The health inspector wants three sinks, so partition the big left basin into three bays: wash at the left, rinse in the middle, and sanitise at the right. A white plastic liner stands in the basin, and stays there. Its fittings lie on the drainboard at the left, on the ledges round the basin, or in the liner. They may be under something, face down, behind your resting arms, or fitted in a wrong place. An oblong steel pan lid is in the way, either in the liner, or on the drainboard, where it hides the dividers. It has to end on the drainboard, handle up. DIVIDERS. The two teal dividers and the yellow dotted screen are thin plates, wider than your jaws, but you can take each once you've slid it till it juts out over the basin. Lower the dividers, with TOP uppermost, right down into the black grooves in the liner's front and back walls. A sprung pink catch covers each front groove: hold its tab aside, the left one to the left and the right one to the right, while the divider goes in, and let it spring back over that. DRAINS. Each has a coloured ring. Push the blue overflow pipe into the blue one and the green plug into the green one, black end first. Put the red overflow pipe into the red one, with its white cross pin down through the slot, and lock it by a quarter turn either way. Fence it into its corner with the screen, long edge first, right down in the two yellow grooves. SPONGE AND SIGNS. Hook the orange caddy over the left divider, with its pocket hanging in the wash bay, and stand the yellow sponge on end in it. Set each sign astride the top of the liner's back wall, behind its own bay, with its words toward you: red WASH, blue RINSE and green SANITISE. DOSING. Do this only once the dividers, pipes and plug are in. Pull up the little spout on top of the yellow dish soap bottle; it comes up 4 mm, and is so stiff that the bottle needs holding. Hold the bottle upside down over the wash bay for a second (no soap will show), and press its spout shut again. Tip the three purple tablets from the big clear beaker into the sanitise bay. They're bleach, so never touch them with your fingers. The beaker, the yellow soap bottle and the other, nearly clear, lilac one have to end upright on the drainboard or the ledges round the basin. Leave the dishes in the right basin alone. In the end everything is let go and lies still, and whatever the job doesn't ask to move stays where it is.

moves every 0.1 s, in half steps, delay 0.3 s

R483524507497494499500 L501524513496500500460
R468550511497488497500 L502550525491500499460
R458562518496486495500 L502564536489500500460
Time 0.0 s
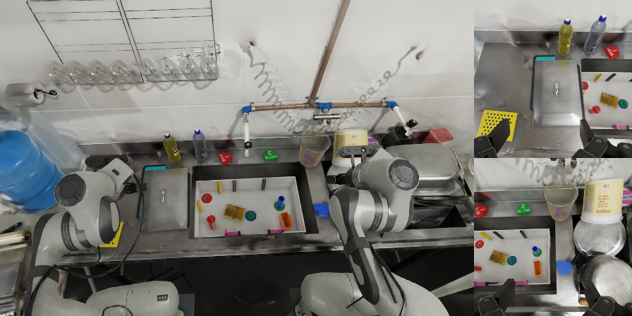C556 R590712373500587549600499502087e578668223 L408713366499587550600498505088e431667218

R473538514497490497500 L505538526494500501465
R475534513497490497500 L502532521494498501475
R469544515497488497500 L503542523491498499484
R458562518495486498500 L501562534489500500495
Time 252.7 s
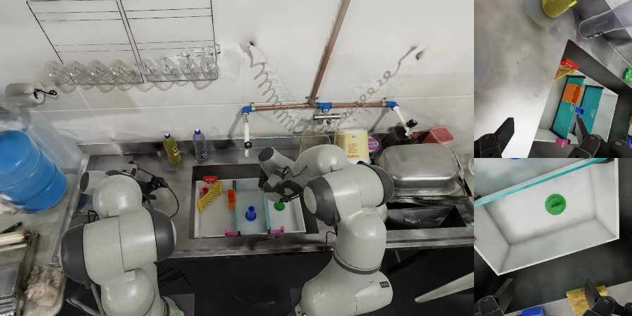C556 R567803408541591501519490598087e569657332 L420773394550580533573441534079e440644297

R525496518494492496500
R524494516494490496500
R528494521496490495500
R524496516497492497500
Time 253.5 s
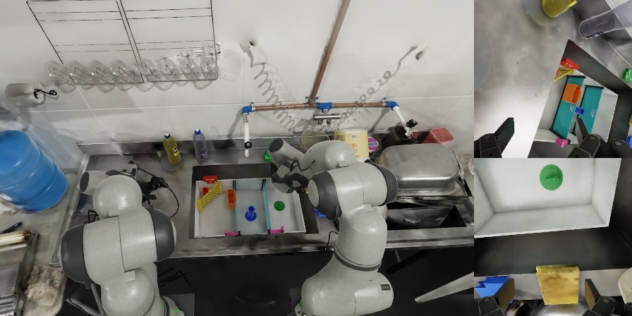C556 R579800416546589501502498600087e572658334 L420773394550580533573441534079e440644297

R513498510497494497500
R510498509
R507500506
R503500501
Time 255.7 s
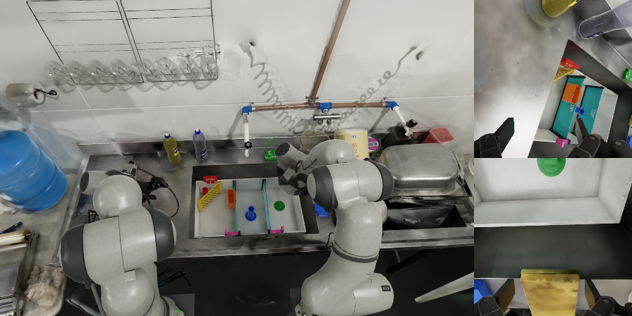C556 R589810418547588500498501600087e574664341 L420773394550580533573441534079e440644297

hold
hold
R500500500500498500460
R500500500500498500460
R500500500500500500460
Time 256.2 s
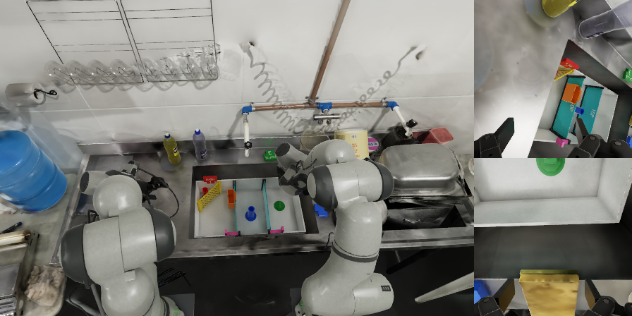C556 R589810419547588501498501600087e574664341 L420773394550580533573441534079e440644297

R500500500500500500460
R499502498500500500460
R499502498500500500460
R499502498500500500460
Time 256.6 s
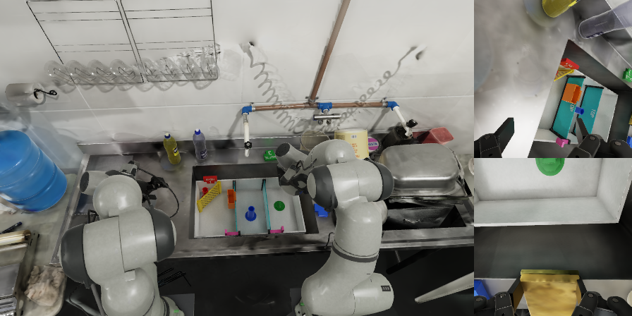C556 R589810419547588501497500600061e574664341 L420773394550580533573441534079e440644297

R499502498500500500460
R499472498
R497442497
R463426490499498513490
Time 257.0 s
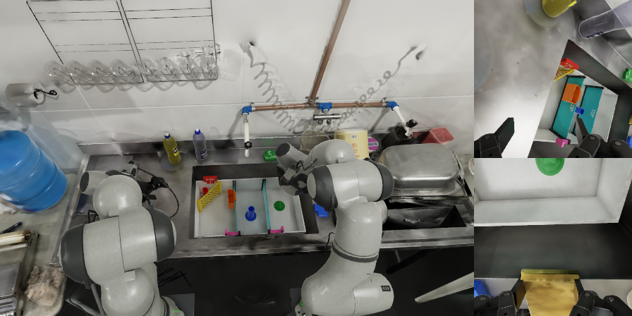C556 R589810419547588501497500600061e574664341 L420773394550580533573441534079e440644297

R429434482498496525490
R423460478496496528490
R434472482498498525490
R435478484498498525490
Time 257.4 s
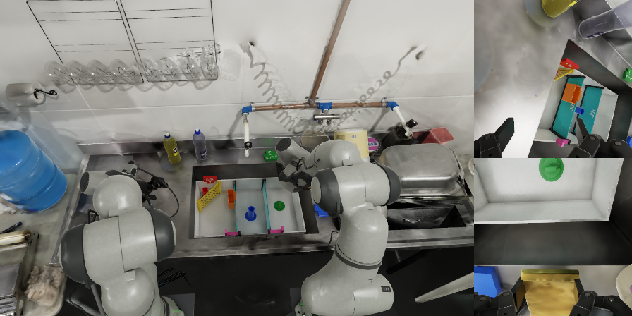C556 R583800418542591502496500600061e574658335 L420773394550580533573441534079e440644297

R461484490498498516490
R459482491498498516490
R443484489499496522490
R434480487498496525490
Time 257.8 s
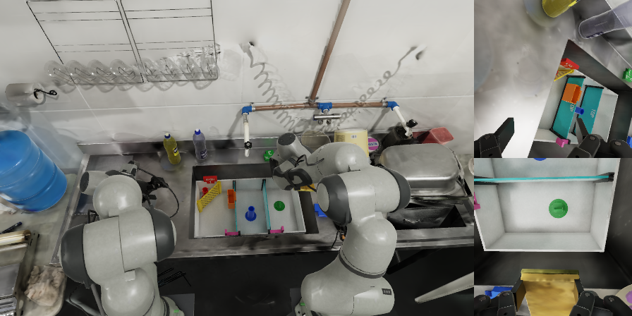C556 R568795414524597501494501600061e575653328 L420773394550580533573441534079e440644297

R437482485498498527490
R434490489498498531490
R451494492498498525490
R449498493498498525490
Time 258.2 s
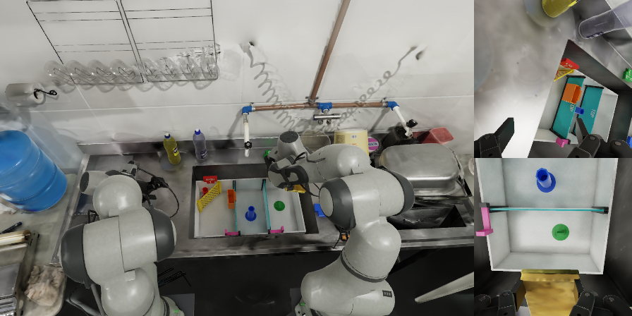C556 R558792412509600500493501600061e576652325 L420773394550580533573441534079e440644297

R436500497496498532490
R427508496495498539490
R435512500495498539490
R432512505497498538490
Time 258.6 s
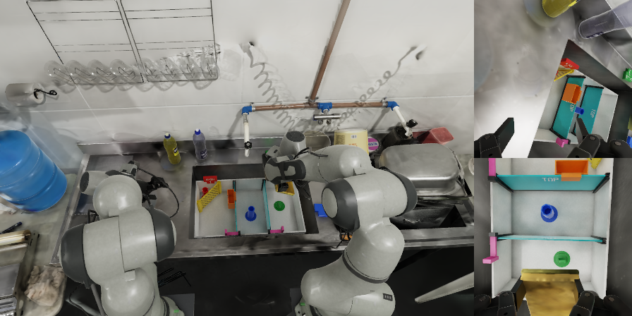C556 R546792410489599498492501600061e578652325 L420773394550580533573441534079e440644297

R431512506497500538490
R426510510499500538490
R427510512499500538490
R456504510499500524490
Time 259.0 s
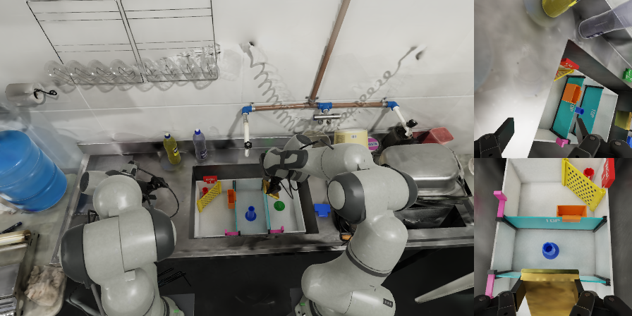C556 R532796410463593494491503600061e583656331 L420773394550580533573441534079e440644297

R457502512500500522490
R440500512501502528490
R444504511500502526490
R454510515499502524490
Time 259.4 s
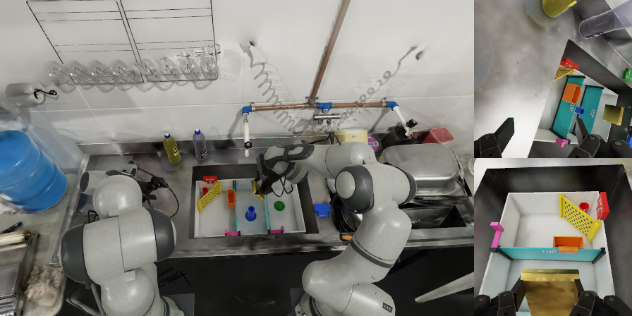C556 R520798411443582493491503600061e591664339 L420773394550580533573441534079e440644297

R442500516501502528490e524548531
R440498517502502525490e517544530
R448508516501502523490
R446500516499502524490
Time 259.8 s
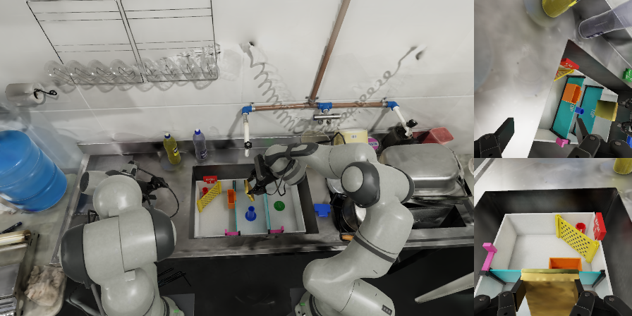C556 R507800413427568493493502600061e597673346 L420773394550580533573441534079e440644297

R445500519499502524490
R472502512501500513490
R482504510501500508490
R482508508501500508490
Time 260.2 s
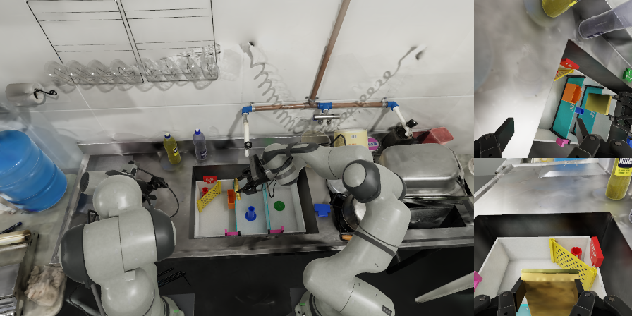C556 R497802415418557494494502600061e601683351 L420773394550580533573441534079e440644297

R479516507502500510490
R484514509503502507490
R489504509
R490500507502500504490
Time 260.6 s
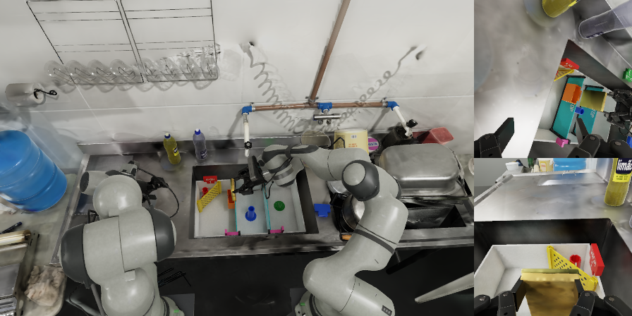C556 R493805416414551494494502600061e602690355 L420773394550580533573441534079e440644297

R489506505501500506490
R490506507501500506490
R496504506
R498500505
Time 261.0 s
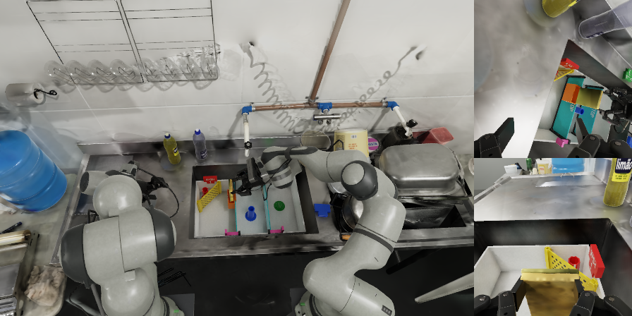C556 R491807417413549495495501600061e603694356 L420773394550580533573441534079e440644297

hold
hold
R500496504
R500496504
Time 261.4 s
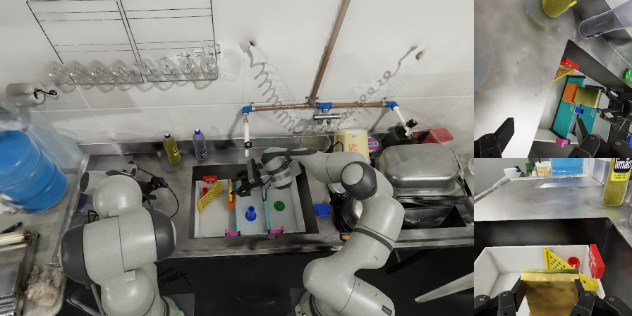C556 R490809417412547496496501600061e603697357 L420773394550580533573441534079e440644297

hold
hold
hold
R504504500
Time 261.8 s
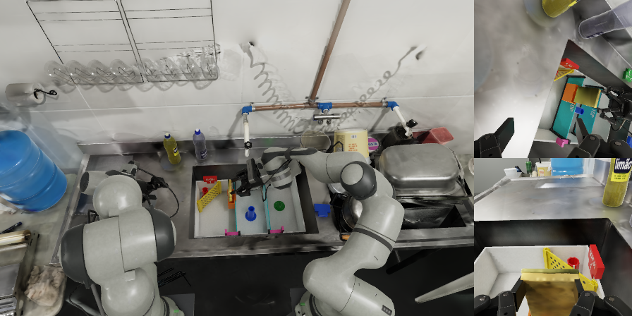C556 R490809418412547496495501600061e603697357 L420773394550580533573441534079e440644297

R509508501
R508514499
R502514499
R498514501
R499514503
R499514503
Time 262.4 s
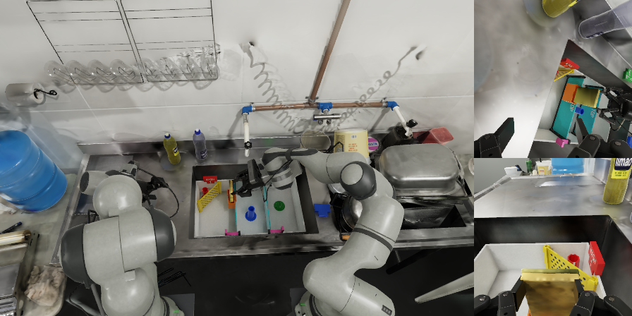C556 R491810417412547496495501600061e603698357 L420773394550580533573441534079e440644297

R500516500
R501510502
hold
hold
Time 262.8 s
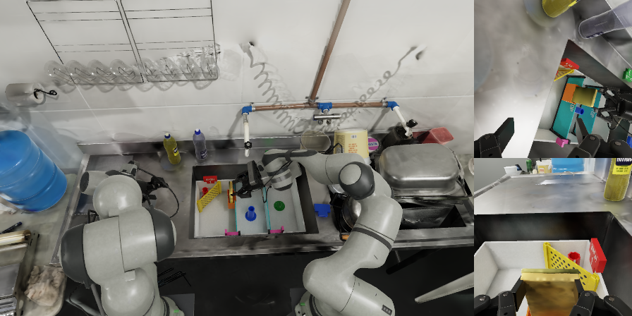C556 R491813417412547495495501600061e603700358 L420773394550580533573441534079e440644297

hold
hold
R500520500
R500534500
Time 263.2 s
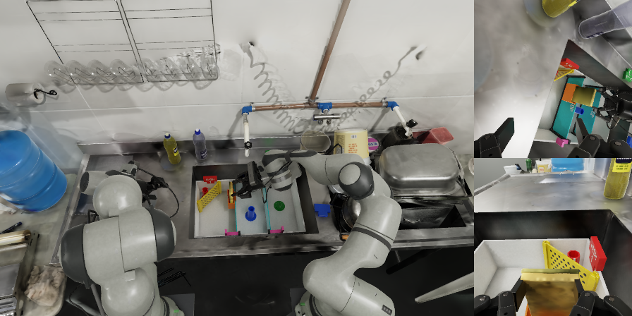C556 R491814418412547496495501600061e603702359 L420773394550580533573441534079e440644297

R498534501
R499526503
R501518502
R500522500
R498520501
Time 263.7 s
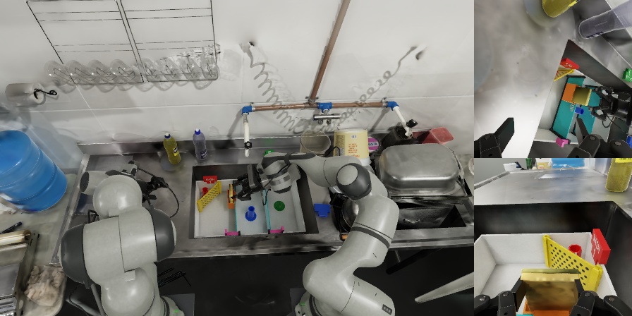C556 R491820417412547496495501600061e603706360 L420773394550580533573441534079e440644297

R499514503
R499510503
R500512500
R500516500
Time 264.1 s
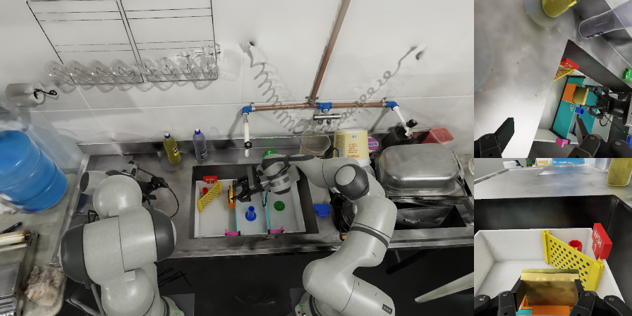C556 R491823417412547496495501600061e602708360 L420773394550580533573441534079e440644297

R501516502
R501510502
R501508502
R500506500
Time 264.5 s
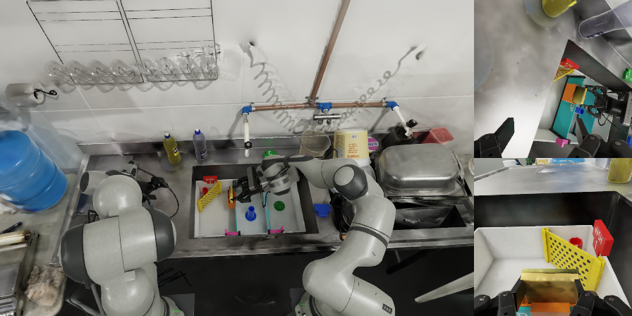C556 R491825417412547496495501600061e602710361 L420773394550580533573441534079e440644297

R500506500
R500506500
R500506500
R501506502
R501504502
R503504501
R503504501
R503504501
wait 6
R500502500500500500526
R500502500500500500526
R500502500500500500526
R500498500500500500520
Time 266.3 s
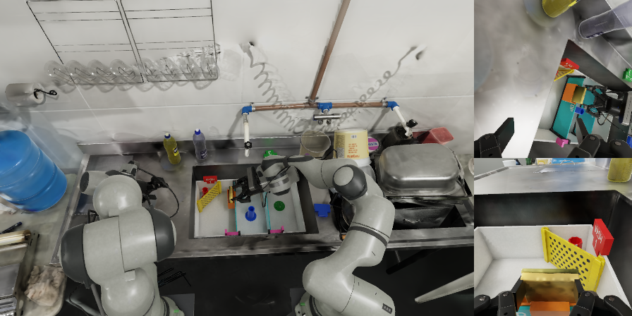C556 R491826417412547495495501600061e602710361 L420773394550580533573441534079e440644297

R500492500500500500511
R500494500
R501496497
hold
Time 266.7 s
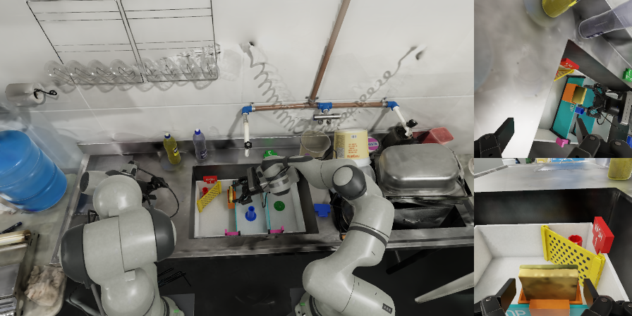C556 R491827418412547496495500600088e602711361 L420773394550580533573441534079e440644297

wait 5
R527486502
R553472501
R558468499
R556476489499500494500
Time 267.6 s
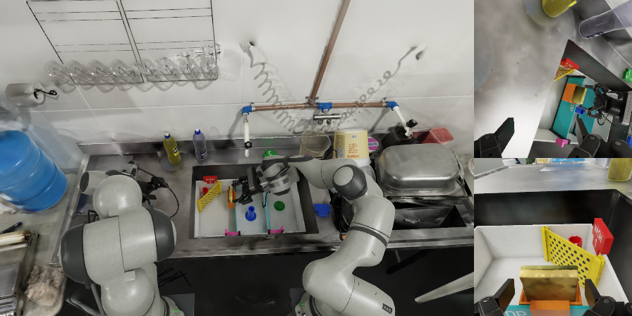C556 R492826418412547496495501600088e603709360 L420773394550580533573441534079e440644297

R553488482499500483500
R560484479500500478500
R565480479500502480500
R569486477500502480500
